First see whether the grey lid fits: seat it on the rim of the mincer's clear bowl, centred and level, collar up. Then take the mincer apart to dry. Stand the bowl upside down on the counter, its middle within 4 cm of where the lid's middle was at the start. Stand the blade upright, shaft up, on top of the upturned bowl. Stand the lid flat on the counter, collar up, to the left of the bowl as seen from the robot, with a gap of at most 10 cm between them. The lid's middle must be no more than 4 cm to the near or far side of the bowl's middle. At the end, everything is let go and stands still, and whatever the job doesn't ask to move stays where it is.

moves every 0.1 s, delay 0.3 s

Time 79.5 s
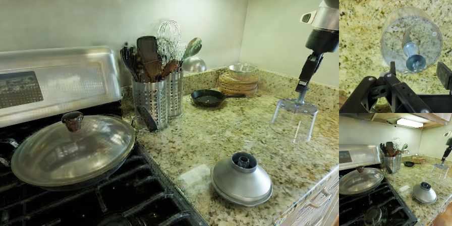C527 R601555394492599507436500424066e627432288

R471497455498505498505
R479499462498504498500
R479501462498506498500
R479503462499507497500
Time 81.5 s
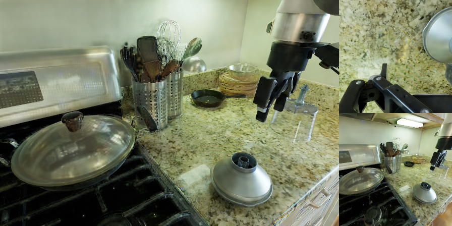C527 R557558352495600501421497439083e623430273

R479512476500508497500
R480511478500507497500
R487509486501505497500
R489507490501505497505
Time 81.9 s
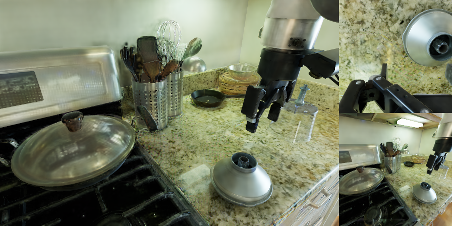C527 R549560343496600500418497443083e622430272

R491506493501505497505
R491505493502504497500
R491505494502503497500
R492504495502503497500
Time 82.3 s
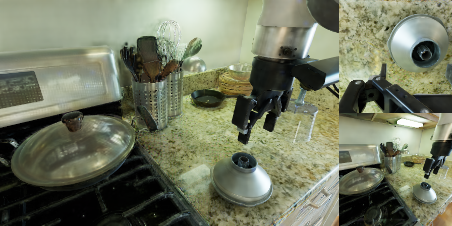C527 R544562337497600499415497447086e620430273

R493504496502503497500
R494504496502503497500
R494504496501503497500
R496503497501503498500
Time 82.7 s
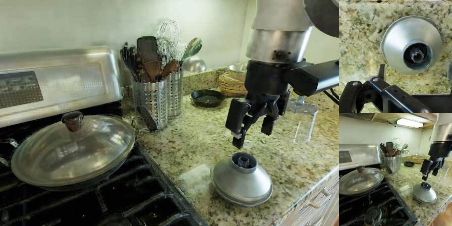C527 R541563335498600499414497449088e619430274

R498503499502502498500
R500502500502502498500
R501502501502502498500
R501502501502502498500
